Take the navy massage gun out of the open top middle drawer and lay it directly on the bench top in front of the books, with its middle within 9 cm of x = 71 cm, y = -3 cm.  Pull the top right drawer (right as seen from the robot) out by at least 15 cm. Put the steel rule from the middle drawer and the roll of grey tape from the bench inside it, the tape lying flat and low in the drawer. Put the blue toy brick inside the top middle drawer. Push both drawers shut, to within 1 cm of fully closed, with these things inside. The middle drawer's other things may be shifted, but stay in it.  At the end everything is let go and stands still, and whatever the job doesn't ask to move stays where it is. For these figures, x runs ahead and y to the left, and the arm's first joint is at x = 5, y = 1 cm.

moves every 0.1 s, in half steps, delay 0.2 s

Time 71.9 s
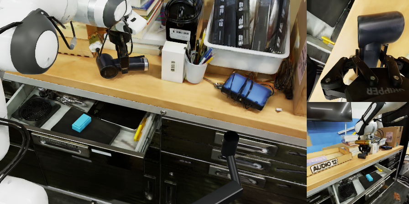C544 R475708505503600499478501598048e429602400

R507504501
R507504501
R507504501
R507504501
R507504501
R506504499
R504506498
R501504498
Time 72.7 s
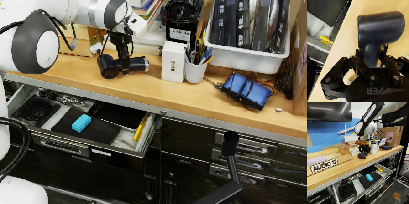C544 R476708506503600500479500598048e429602400

R501504498
R500504497
R498504499
R498504499
R500504497
R500504497
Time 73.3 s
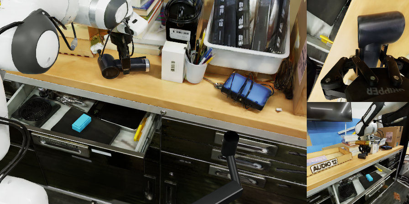C544 R476708506503600500479500598048e429602400

R500504497
R500504497
R500504497500500500530
R500504497500500500530
R500504497500500500530
R497502497500500500523
R497484497500500500513
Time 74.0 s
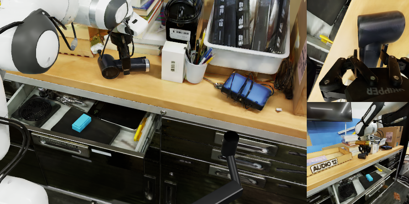C544 R476708506503600500478500598060e429602400

R496468499
R493430497
R489396494
R472386480497496500500
R457390468497492500500
